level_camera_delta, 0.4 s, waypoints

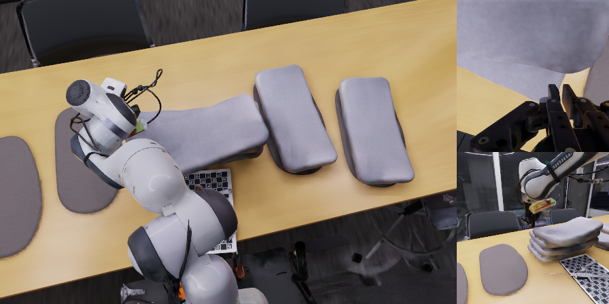R -310 1086 606, 12 95 29, -91 23 -35, 12. Camera 1299, 2 91 42, 100 -2 0

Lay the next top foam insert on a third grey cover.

R479507484532490455560
